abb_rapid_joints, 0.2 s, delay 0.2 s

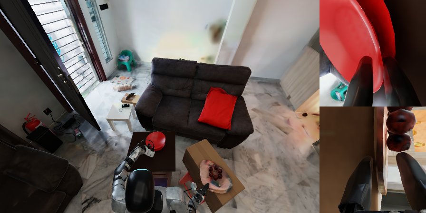R joints 23 -12 -12 34 -44 4 -44, 100 -415 725, 61 -79 -10, 6 -8 99, 28. L joints -57 24 -52 35 36 -6 -39, 404 -7 796, 52 -47 -71, -55 45 -70, 12. Camera -117 -65 1808, 70 -4 -71, -8 -100 -2
T_ROB_R: MoveAbsJ [23.2,-12.0,-12.4,34.0,-44.5,4.4,-44.4], vmax, fine, tool0;
T_ROB_R: g_MoveTo 28.0;
T_ROB_L: MoveAbsJ [-57.1,24.1,-52.4,35.2,35.8,-5.7,-38.8], vmax, fine, tool0;
T_ROB_L: g_MoveTo 12.4;

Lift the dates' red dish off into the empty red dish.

T_ROB_R: MoveAbsJ [30.5,-9.9,-9.8,28.5,-46.3,2.0,-45.9], vmax, fine, tool0;
T_ROB_R: g_MoveTo 28.8;
T_ROB_L: MoveAbsJ [-54.2,29.9,-50.3,22.3,35.1,-1.7,-43.9], vmax, fine, tool0;
T_ROB_L: g_MoveTo 20.5;
